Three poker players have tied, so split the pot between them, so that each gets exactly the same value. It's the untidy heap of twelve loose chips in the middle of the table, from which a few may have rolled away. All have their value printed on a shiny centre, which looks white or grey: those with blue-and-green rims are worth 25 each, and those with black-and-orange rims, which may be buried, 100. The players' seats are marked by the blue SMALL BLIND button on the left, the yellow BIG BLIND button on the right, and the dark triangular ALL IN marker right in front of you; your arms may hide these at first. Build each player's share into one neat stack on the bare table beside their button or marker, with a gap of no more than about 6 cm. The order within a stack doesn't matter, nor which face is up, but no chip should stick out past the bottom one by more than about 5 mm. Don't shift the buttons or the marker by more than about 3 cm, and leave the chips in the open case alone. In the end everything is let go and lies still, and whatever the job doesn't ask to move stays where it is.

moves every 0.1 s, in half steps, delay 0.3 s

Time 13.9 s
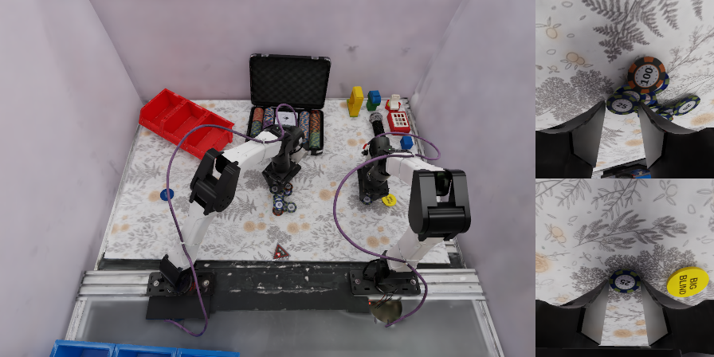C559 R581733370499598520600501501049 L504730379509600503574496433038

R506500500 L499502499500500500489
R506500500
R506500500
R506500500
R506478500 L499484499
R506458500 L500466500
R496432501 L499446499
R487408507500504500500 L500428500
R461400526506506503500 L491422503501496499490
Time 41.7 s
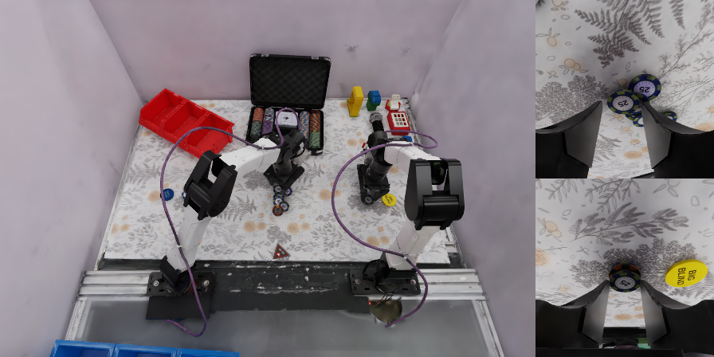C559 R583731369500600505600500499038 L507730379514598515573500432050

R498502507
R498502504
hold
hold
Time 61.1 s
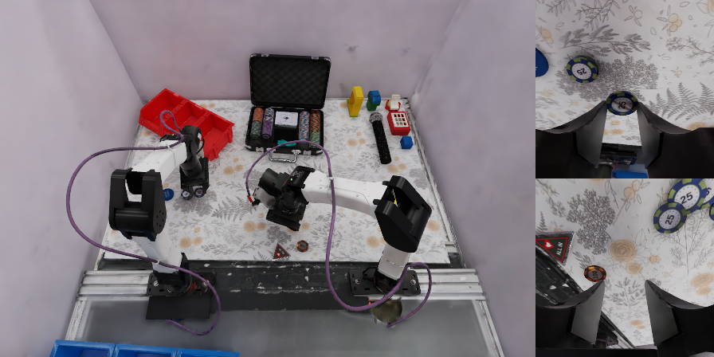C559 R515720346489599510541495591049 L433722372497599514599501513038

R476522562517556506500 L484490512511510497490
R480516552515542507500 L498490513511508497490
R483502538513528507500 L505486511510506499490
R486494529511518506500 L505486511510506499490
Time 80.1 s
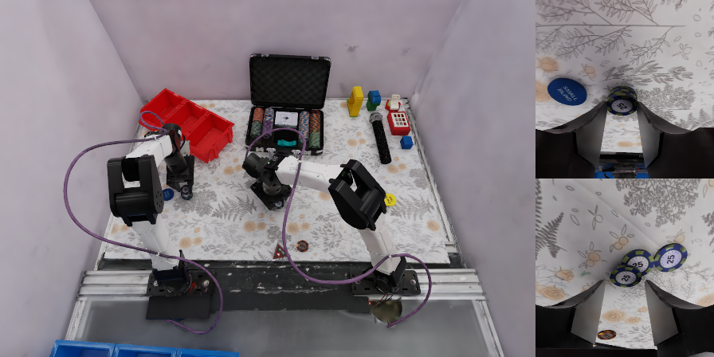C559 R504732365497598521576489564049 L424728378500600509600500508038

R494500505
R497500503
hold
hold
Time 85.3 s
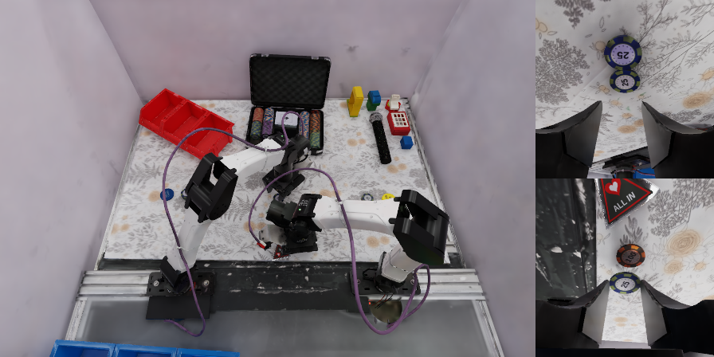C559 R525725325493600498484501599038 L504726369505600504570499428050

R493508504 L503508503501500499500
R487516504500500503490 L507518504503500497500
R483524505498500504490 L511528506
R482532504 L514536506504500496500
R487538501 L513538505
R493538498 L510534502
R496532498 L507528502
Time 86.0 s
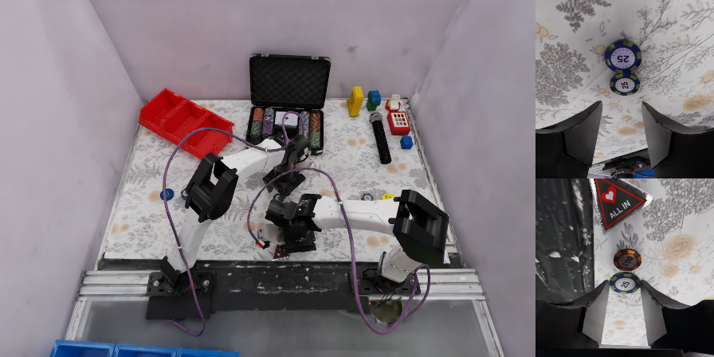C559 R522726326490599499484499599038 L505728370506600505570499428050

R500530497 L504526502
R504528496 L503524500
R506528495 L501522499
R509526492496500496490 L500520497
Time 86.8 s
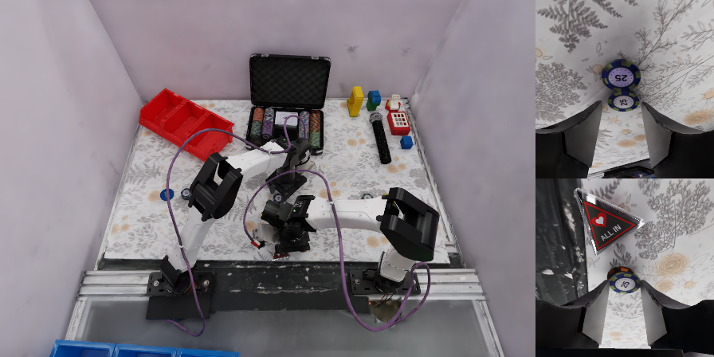C559 R519729327487599500484498599038 L507732371507600506569499428050

R520524489495500491490 L499512496
R519522491495500491490 L501506499
R514516492496500493490 L500506500
R507506496 L500506500
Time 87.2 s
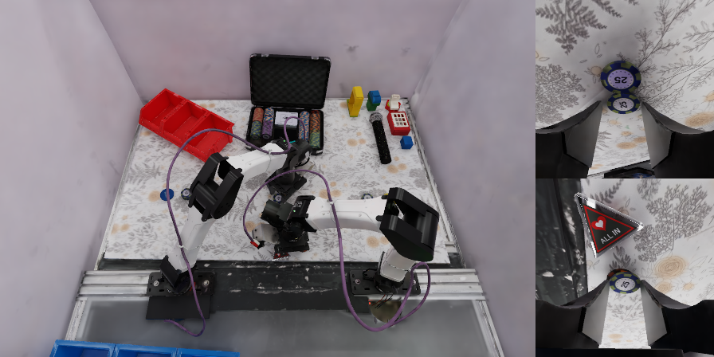C559 R519730327487599499484499599038 L507733371507600506569499428050

L500506500
L500506500
L500506500
L500506500
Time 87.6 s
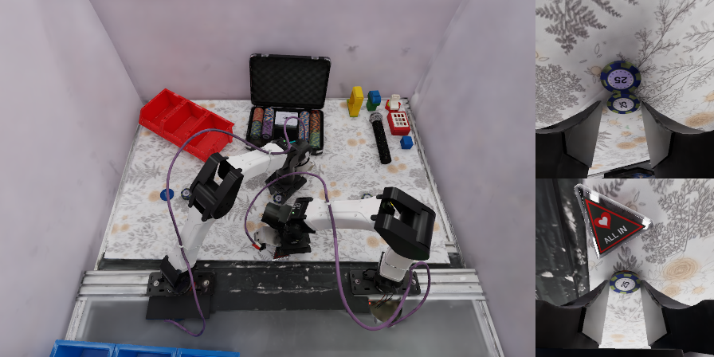C559 R521732326490599497484501599038 L507733371507600506569499428050

L500506500
L500506500
L500506500
R500498500500500500514 L500506500501500499477
R500498500500500500513 L500506500501500499477
R500498500500500500511 L499506499500500500483
L499506499499500501489
R500478500 L499486499499500501489
R500458500 L499464499499500501489
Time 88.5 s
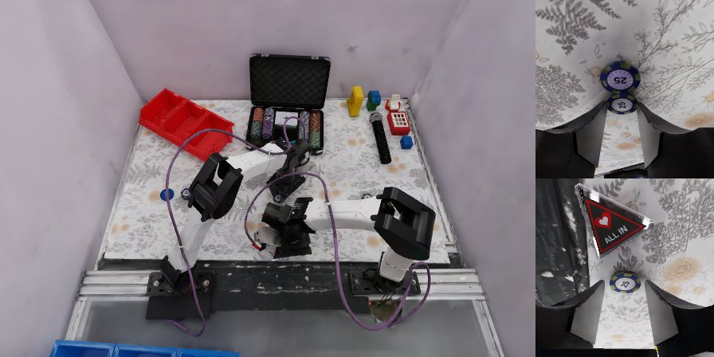C559 R521732326490599497484501599050 L507733371508600506569499428038

R500436500 L499442499
R491414503 L499418499
R486414505504500507500 L490412501500496500490
R490426504 L475416499500492500490
R499454501 L439434497499482501490
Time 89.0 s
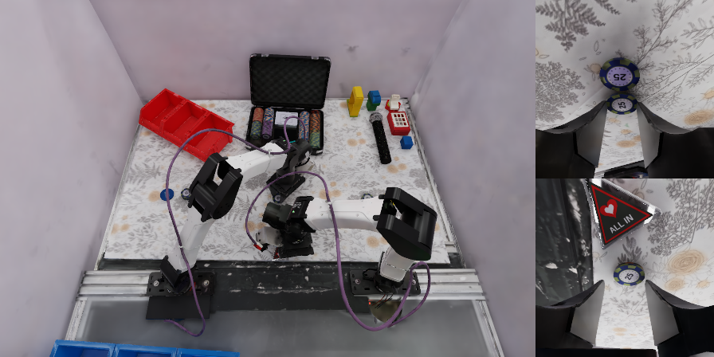C559 R522728325492600496484503599050 L507730371507600506569499428038

R499470501 L412438500501474499490
R496478504 L371442506503460497490
R491478505 L348444517507450496490
R485478517503506506500 L339450525509444495490
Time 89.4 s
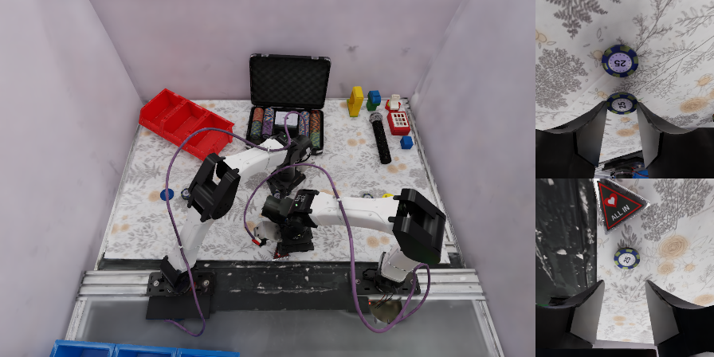C559 R522721325492600496484502599050 L503727369504600503571499430038

R482478525504510507500 L341456527511444495490
R479482553503526509500 L344462524510444496490
R481488579504542507500 L341468521510446496490
R477494613504564507500 L340468520509446497490
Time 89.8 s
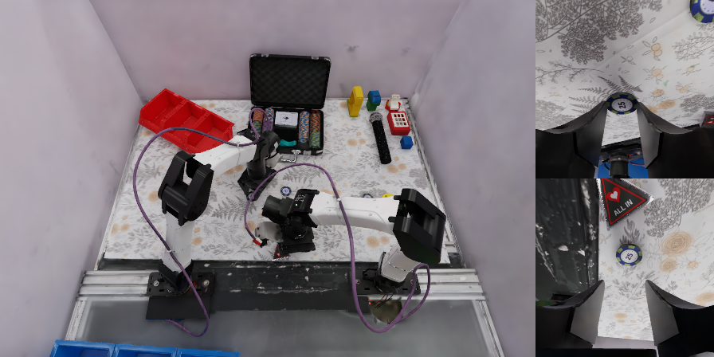C559 R521720326492600496485502599050 L478723369502600502587499450038

R474500629504576507500 L338470518510446499490
R471502643504584507500 L342472517508450500490
R469502651507588507500 L350476513508454500490
R468510649510588507500 L370480511507462502490
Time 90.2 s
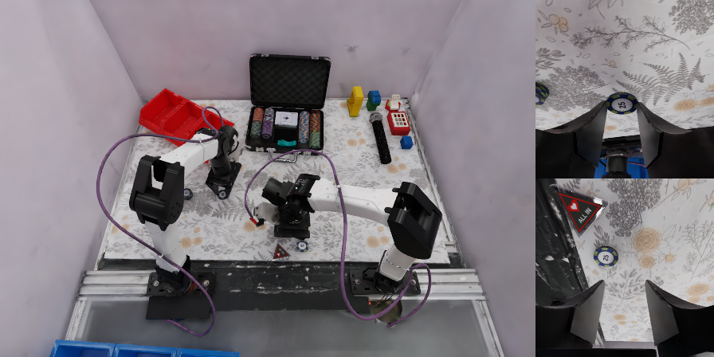C559 R519719339488599500509501600050 L452723371502600503598499478038

R471518643511588506500 L388484507507470502490
R478530622510578505500 L422482508507482502490
R480536610511568503500 L445482506507488502490
R485534586511552503500 L467480503504496502490
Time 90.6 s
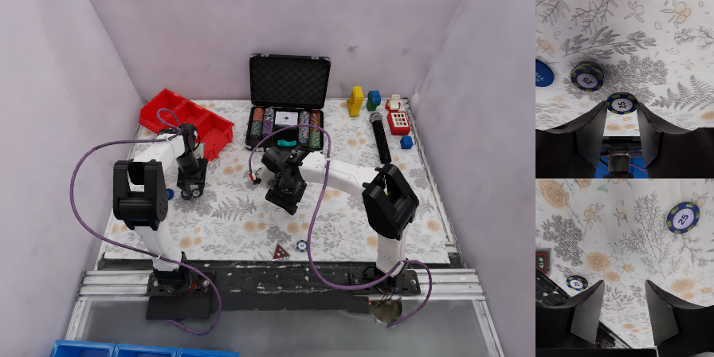C559 R515720360486599506548501588050 L431723372501600504600499504038

R487526568511540503500 L480480502
R489514549511526503500 L484480501
R490504539511518503500 L486480502
R492500535511512503500 L486480502
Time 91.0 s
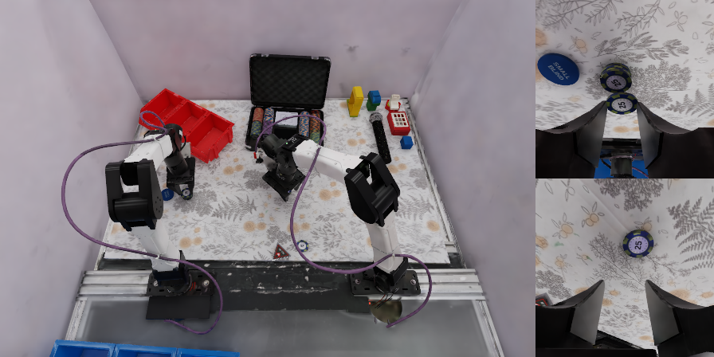C559 R513726371489599510569500572050 L426723373501600505600499508038

R495500532510510502500 L486480502
R496500531510508502500 L487480501
R496500531510508502500 L491482503
R496500528508506500500 L494482503
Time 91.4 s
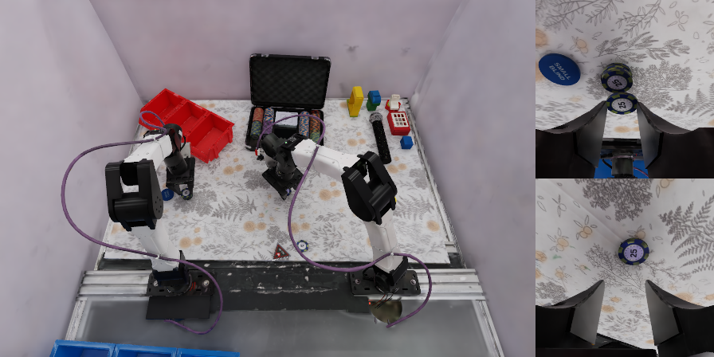C559 R513726372489599511572500569050 L426723373501600505600499508038

R498502518506504500500 L498484504
R498502510 L498488504
L499494501
hold
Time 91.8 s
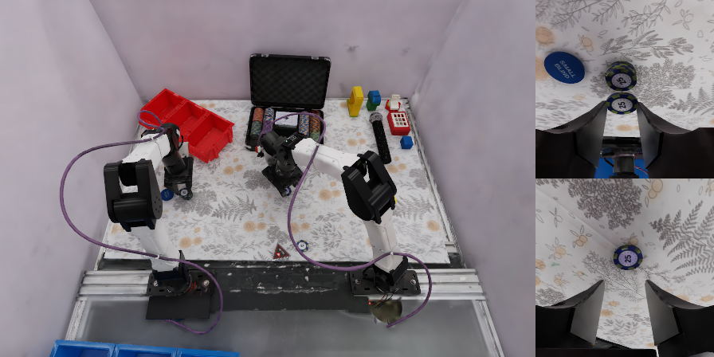C559 R512726376489598515574498567050 L425722373501600506600499508038

hold
hold
hold
hold
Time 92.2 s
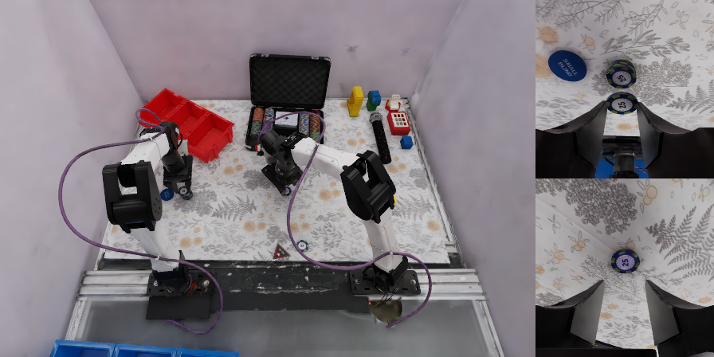C559 R512726377489598516574498567050 L425721373500600507600499508038

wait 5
R500510500 L500512503
R497518503499500501500 L501520507
R496526507 L501528510
R494532508500502503500 L501536513
R494528508 L501542513
R494524505 L501544510
R496522501 L503540506
R497522500 L503536503
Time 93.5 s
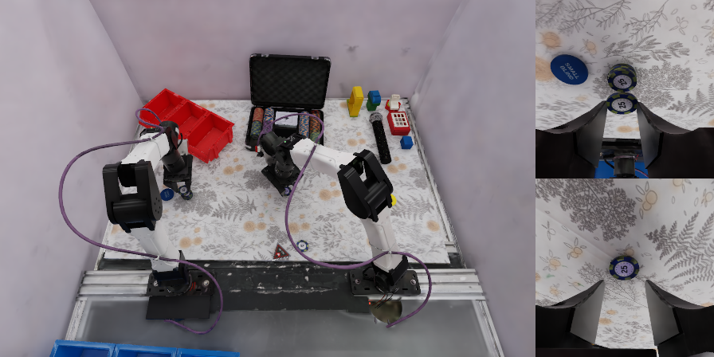C559 R511730378489598516575498566050 L424722375500600508600499508038

R499520496 L503534500
R502518496 L501534499
R500514494 L503534497
R500514494 L503532494
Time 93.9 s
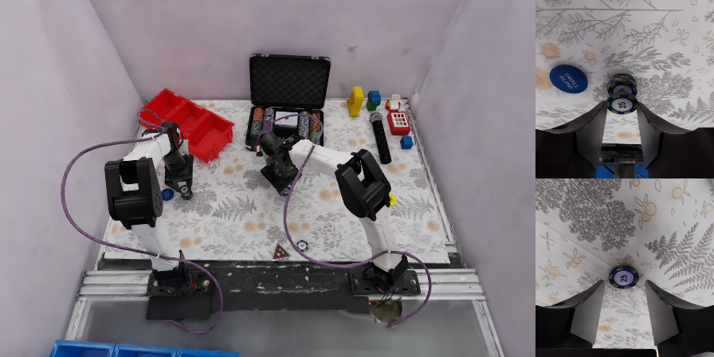C559 R510732379488598517575498566050 L424724377500600509600499508038

R502514493 L503528494
R502512493 L504526493
R503510492 L503526492
R503510492 L503526492
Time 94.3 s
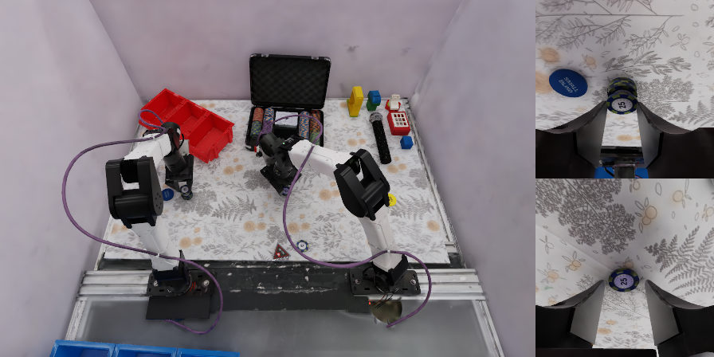C559 R510732379488598517575498566050 L424725377500600509600499508038

R503510492 L503522492
R503508492 L503514497
R503506494 L501504501
R503506494
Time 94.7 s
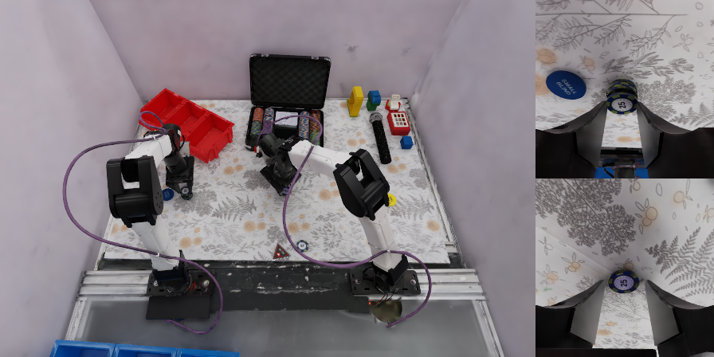C559 R510733379488598517575498566050 L424728376500600507600499508038

R503504494
R502504496
R500504494
R502504496
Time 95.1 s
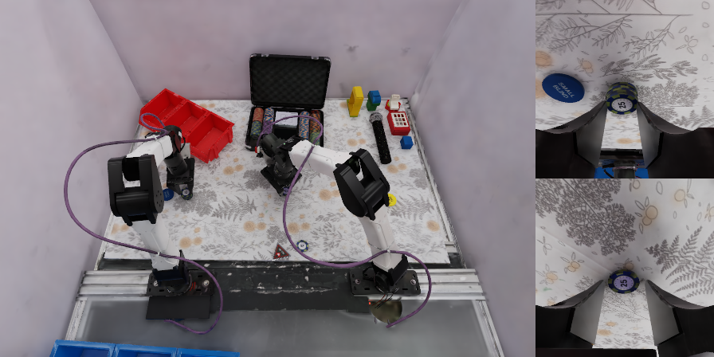C559 R510733379487598516575499566050 L424728376500600507600499508038

R500504494
R502504496
R502504496
R502504496
R502504496499498499477 L500498500500500500514
R502504496499498499477 L501498499500500500512
R503504497500498497483 L501498499500500500510
R504504496500498497489
R504482496500498497489 L500488500
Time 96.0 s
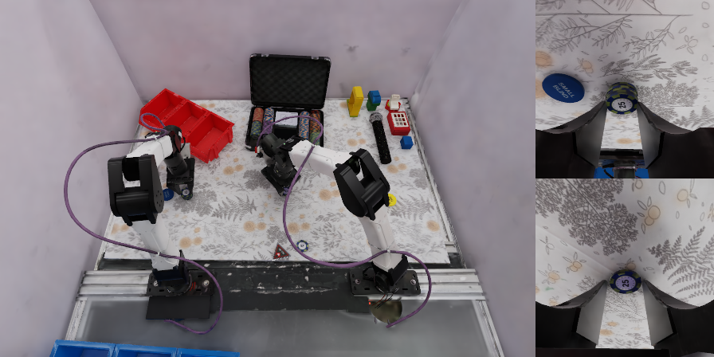C559 R510733379487598516575500566038 L424728376500600507600499508050

R506462497500498497489 L500476500
R503438497 L500458500
R503414497 L500440503
R502402493503494500490 L500430506
R497400489507488504490 L500424503
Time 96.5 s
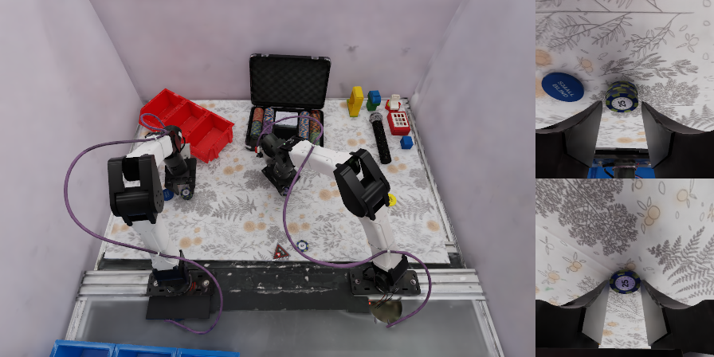C559 R511733378488598515575500566038 L424728375500600505600499508050

R507416458507472504490 L500432497
R512426431505456506490 L502440496
R521442392504434504490 L500456494
R518452373504420507490 L502466496
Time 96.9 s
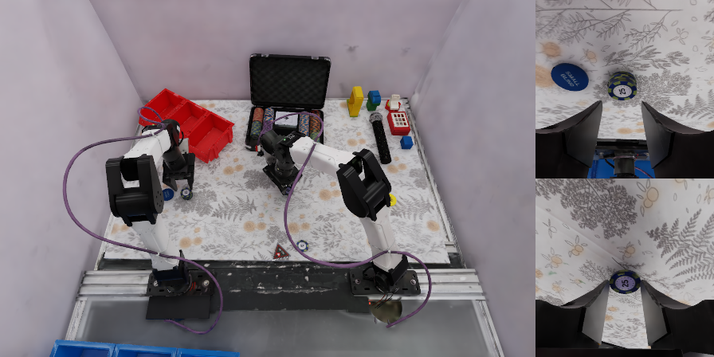C559 R512727376489599513574499567038 L424721377500600505600499508050

R516458363505410511490 L500472500
R512460365505404514490 L500474503506500500500
R509468373504406516490 L500474506508498500500
R508478377504408516490 L500474506508500500500
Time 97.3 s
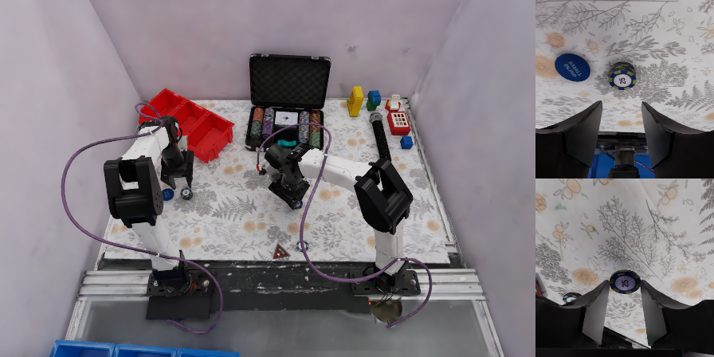C559 R520724355490599506550500587038 L424718376500600504600499508050

R503490395502420514490 L500476506507500499500
R501498411501430513490 L500482506
R492496442501450513490 L501494501
R487496463502464514490 L501504499
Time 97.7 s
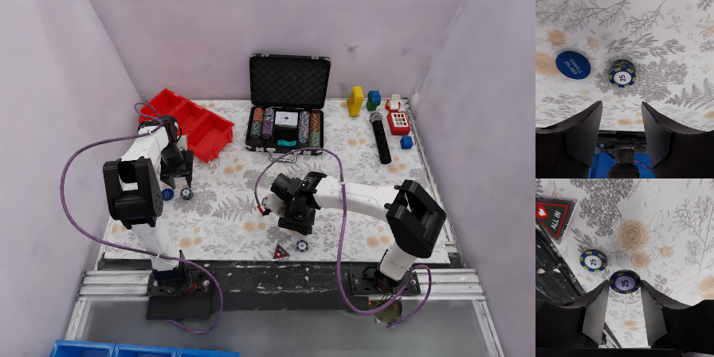C559 R525723333487599500508502600038 L424716376500600506600499508050

R482488484502478514490 L502506496
R478482494502484514490 L502506496
R476476501501490513490 L500506497
R476476501501490513490 L500506497
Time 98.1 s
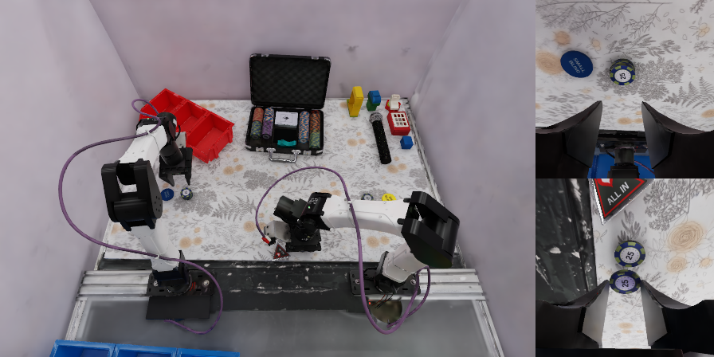C559 R527726325487599496489502599038 L424714377500600507600499508050

R479476501500492511490 L500506497
R480476499500492511490 L500506497
R482478501501494510490 L500506497
R483480502503496509490 L500506497
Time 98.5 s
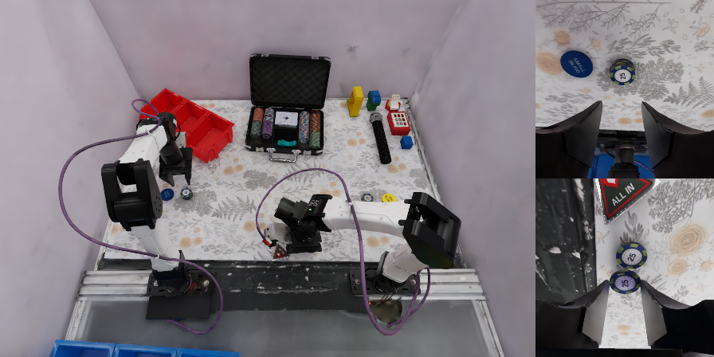C559 R527726325486599496487502599038 L424714377500600507600499508050

R486486502503498506490 L500506497
R490490504 L500506497
R496496501 L500506497
L500504497
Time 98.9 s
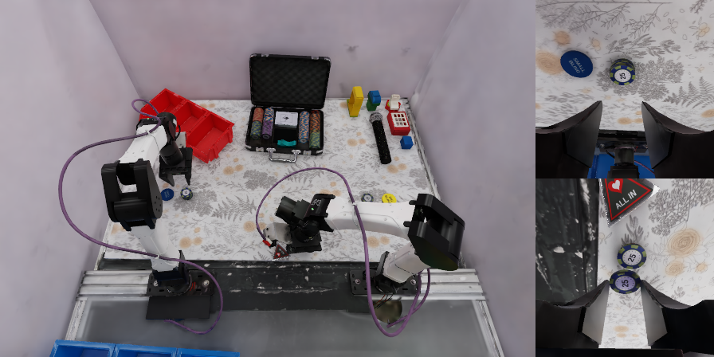C559 R525724325482598496484501599038 L424714377500600507600499508050

hold
hold
hold
R497510500
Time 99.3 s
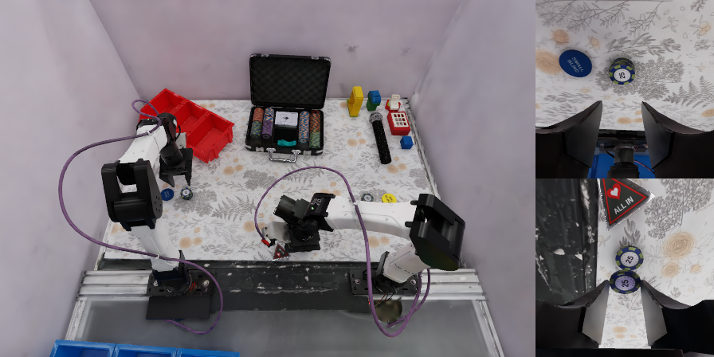C559 R524724325481598496484500599038 L424715376500600507600499508050

R491518503497500500490
R489526505
R486532505
R486534505
R487532504
R490530504
R493530501
R496528501
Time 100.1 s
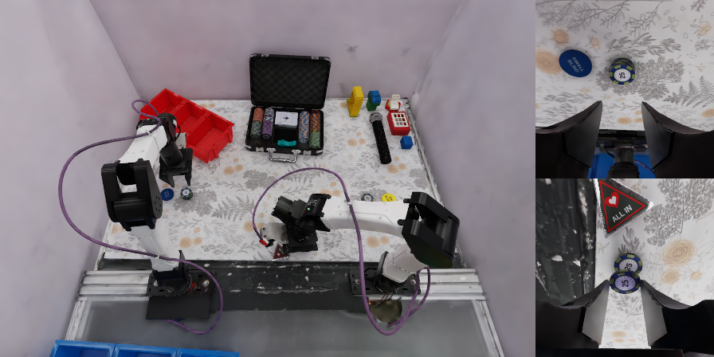C559 R522726325480598496484501599038 L424715376500600507600499508050

R500526500
R503524500
R504524499
R506522497
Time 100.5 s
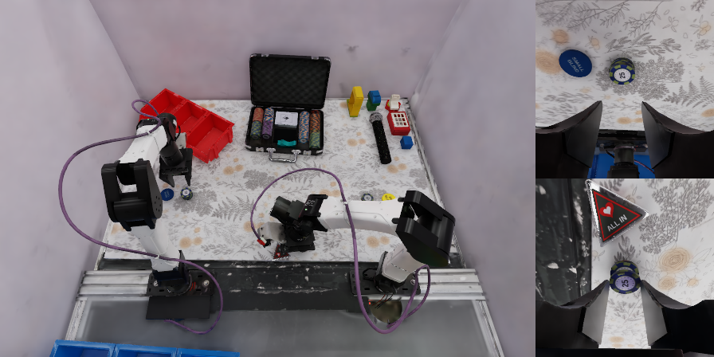C559 R521728326479598496484500599038 L424715376500600507600499508050

R507522496
R507522496
R507520496
R509520495
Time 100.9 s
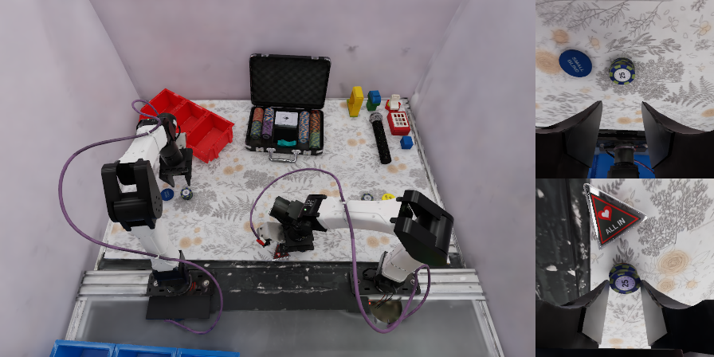C559 R520728326479598496484500599038 L424715376500600507600499508050

R509514495
R509508495
R504504499
hold
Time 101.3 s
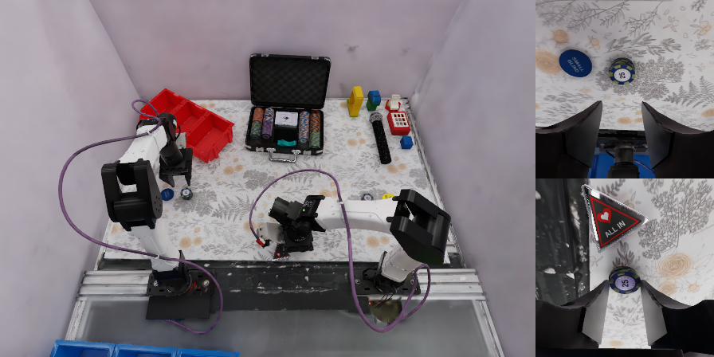C559 R521730326480598495484501599038 L424715376500600507600499508050

hold
hold
R500500500500500500514
R500500500500500500512
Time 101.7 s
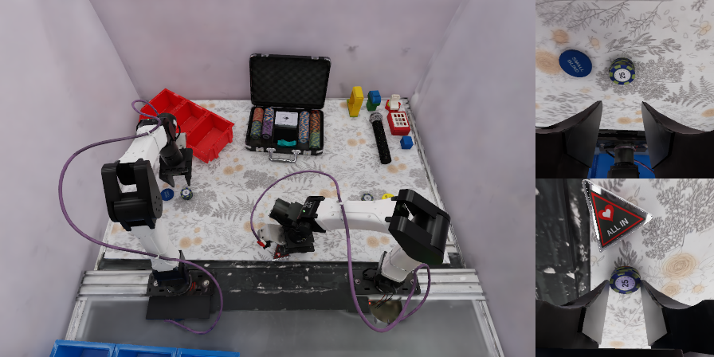C559 R521731326480598495484502599038 L424715376500600507600499508050

R500500500500500500511
hold
hold
hold
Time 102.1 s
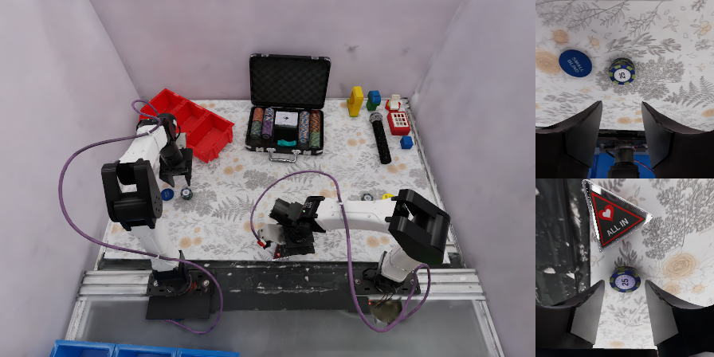C559 R521731326480598495484502599049 L424715376500600507600499508050

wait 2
R500490500
R500480500
R500464500
R500450500
R496432501
R490420504
R493418504
R499424501
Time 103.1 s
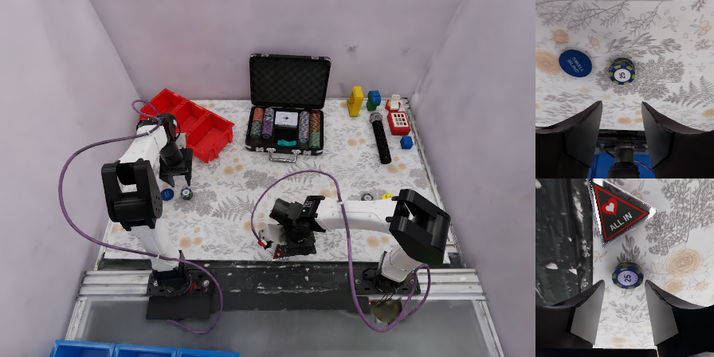C559 R522728325482598494484503599049 L424715376500600507600499508050

R504438499
R504448499
R504460499
R500468500
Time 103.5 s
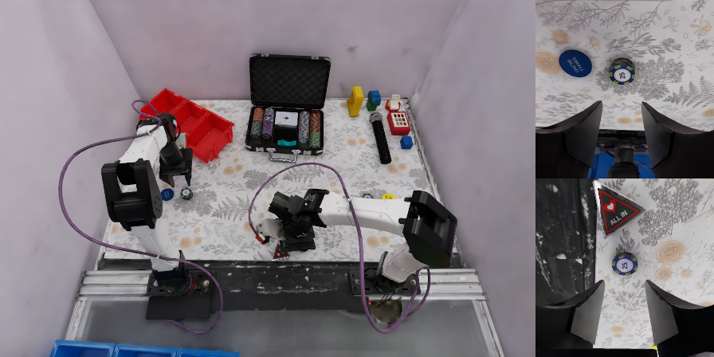C559 R521720326481598495483502599049 L424715376500600507600499508050

R499470501
R494472503
R493472504
R493472504
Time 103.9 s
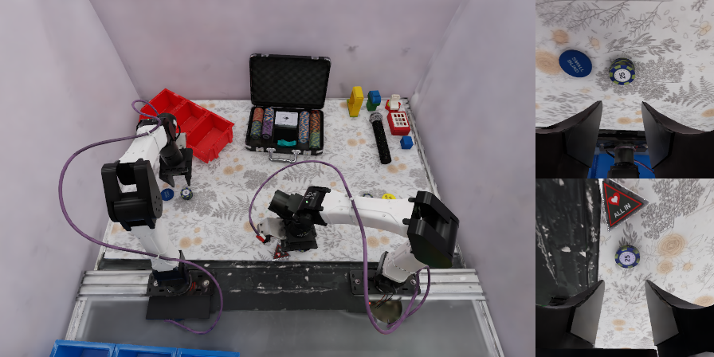C559 R522719325483598494483503599049 L424715376500600507600499508050

R493474504
R497482503
R500494500
hold
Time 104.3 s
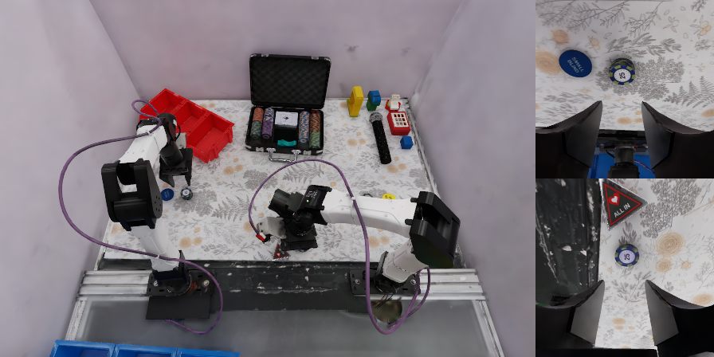C559 R521716326481598495483502599049 L424715376500600507600499508050

hold
hold
hold
hold
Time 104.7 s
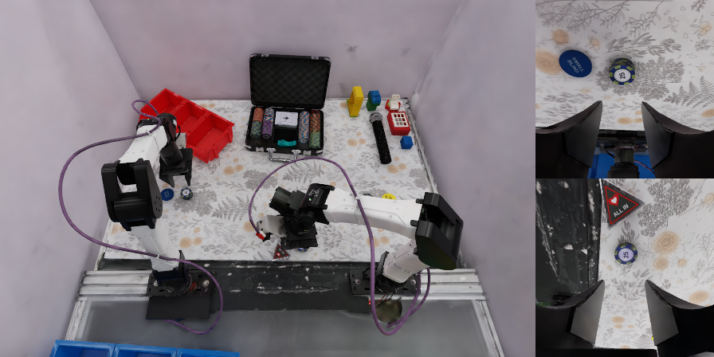C559 R521715326480598495483501599049 L424715376500600507600499508050

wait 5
R500504500499500499540
R500504500499500499540
R500502500499500499529
hold
hold
